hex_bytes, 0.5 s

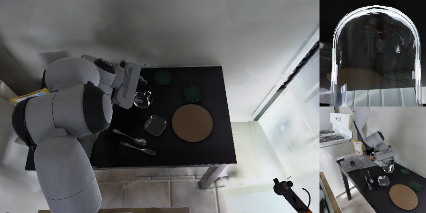R -80 1005 563, 81 57 -13, 17 -1 99, 73. Camera 1126, 0 90 44, 100 0 0

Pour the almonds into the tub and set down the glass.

79D62C8997FCC8C7FA329
